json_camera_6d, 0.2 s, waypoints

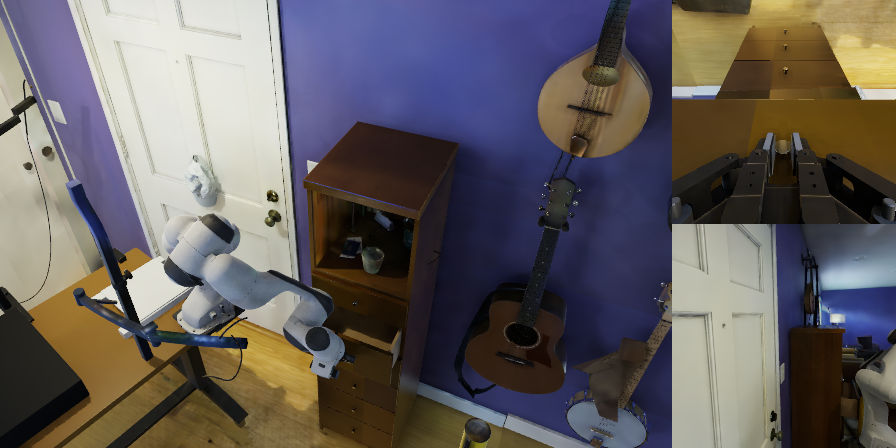R 19 455 1727, 22 39 89, -90 -27 34, 15. Camera 856, -1 -77 -64
{"arm": {"position": [0.019, 0.455, 1.727], "rotation": [-0.374, 0.880, -0.293, -0.901, -0.270, 0.338], "gripper": 0.015}}

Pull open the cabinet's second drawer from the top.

{"arm": {"position": [-0.003, 0.485, 1.692], "rotation": [-0.365, 0.887, -0.282, -0.905, -0.268, 0.331], "gripper": 0.000}}
